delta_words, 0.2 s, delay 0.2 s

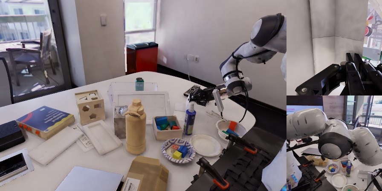R 311 565 1012, -86 46 21, -45 -89 11, 9. Camera 639, 1 47 88, 100 -2 0

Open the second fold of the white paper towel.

R right 33 down 15 near 1 tipnear 1 cw 1 close 9
